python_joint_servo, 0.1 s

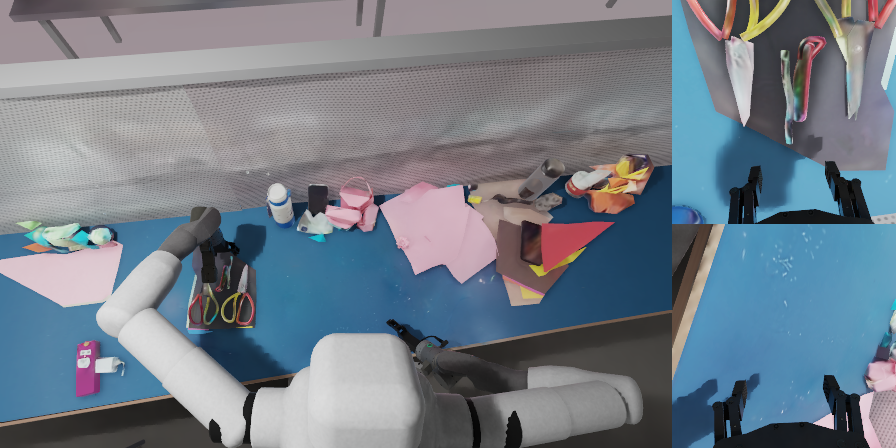R joints 42 78 -110 -137 -41 34 15, 214 -142 73, 46 39 -80, 61 52 60, 72. L joints -96 54 129 -68 49 -57 -20, 453 418 88, 1 1 -100, -5 100 1, 61. Camera 56 57 1256, 40 0 -92, 2 -100 1
right.servo_j([0.729, 1.354, -1.913, -2.390, -0.716, 0.601, 0.259])
right.gripper.move(0.072)
left.servo_j([-1.672, 0.939, 2.254, -1.192, 0.863, -1.002, -0.354])
left.gripper.move(0.061)

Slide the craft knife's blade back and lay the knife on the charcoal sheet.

finish()
